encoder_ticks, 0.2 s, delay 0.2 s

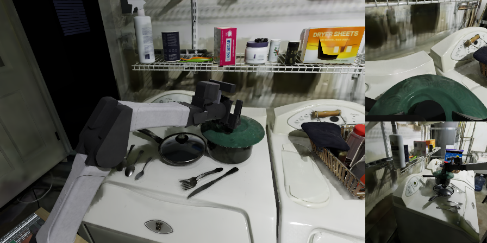R joints -17 131 111 3 0 -1, 635 -195 160, 91 -28 -30, -29 -96 2, 74. Camera -14 -373 542, 74 44 -50, 49 -87 -5
1855,3542,3312,2081,2049,2038,74

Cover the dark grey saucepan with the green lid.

1856,3267,3027,2104,2051,2042,74
